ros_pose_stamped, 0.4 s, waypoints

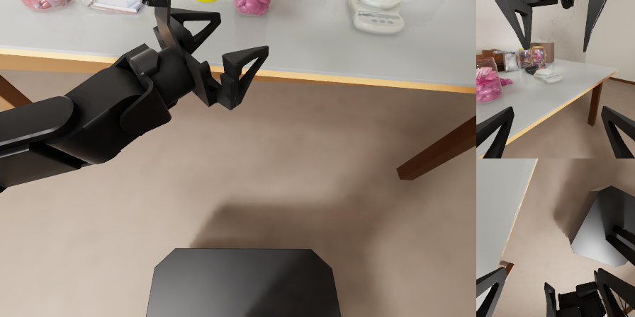R 569 -40 255, 0 0 -100, -94 -35 0, 99. L 504 27 185, 64 -76 9, -77 -64 0, 99. Base. Camera 216 24 357, 49 0 -87, 0 -100 1
right_pose: {position: {x: 0.5690, y: -0.0399, z: 0.2550}, orientation: {x: -0.821, y: 0.571, z: 0.002, w: 0.001}}
right_gripper: {position: 0.0994}
left_pose: {position: {x: 0.5040, y: 0.0272, z: 0.1850}, orientation: {x: 0.613, y: -0.284, z: 0.668, w: 0.312}}
left_gripper: {position: 0.0992}
base: {forward: 0.0000, left: 0.0000, turn_left: 0.000}

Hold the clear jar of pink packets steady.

right_pose: {position: {x: 0.5689, y: -0.0397, z: 0.2550}, orientation: {x: -0.821, y: 0.570, z: 0.002, w: 0.001}}
right_gripper: {position: 0.0992}
left_pose: {position: {x: 0.5041, y: 0.0271, z: 0.1849}, orientation: {x: 0.613, y: -0.284, z: 0.668, w: 0.312}}
base: {forward: 0.0203, left: -0.0041, turn_left: 0.007}
